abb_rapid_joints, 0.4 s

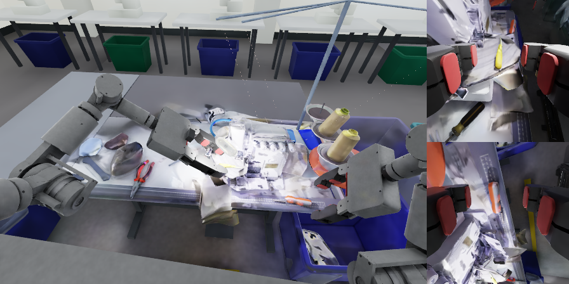R joints 140 -104 86 94 2 -128 -66, 561 -330 99, 25 18 -95, -95 21 -21, 106. L joints -136 -90 111 -62 -64 81 63, 641 40 164, 6 -79 -60, -100 -5 -4, 95. Torso joints 578. Base. Head 8 45. Camera 134 7 774, 70 9 -71, 14 -99 1
T_ROB_R: MoveAbsJ [140.4,-103.6,85.8,93.7,1.6,-128.4,-65.9], vmax, fine, tool0;
T_ROB_R: g_MoveTo 106.0;
T_ROB_L: MoveAbsJ [-136.0,-89.6,111.4,-61.8,-63.5,81.1,63.3], vmax, fine, tool0;
T_ROB_L: g_MoveTo 95.2;
Set_torso [578.3];
Set_base [0.0,0.0,0.0];
Set_head [8.1,44.9];

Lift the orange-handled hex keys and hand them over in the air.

T_ROB_R: MoveAbsJ [140.7,-101.6,83.8,91.7,5.1,-126.5,-63.5], vmax, fine, tool0;
T_ROB_L: MoveAbsJ [-137.4,-84.9,112.6,-69.2,-62.7,87.9,56.6], vmax, fine, tool0;
T_ROB_L: g_MoveTo 106.0;
Set_base [0.0,0.0,0.1];
Set_head [8.0,44.9];
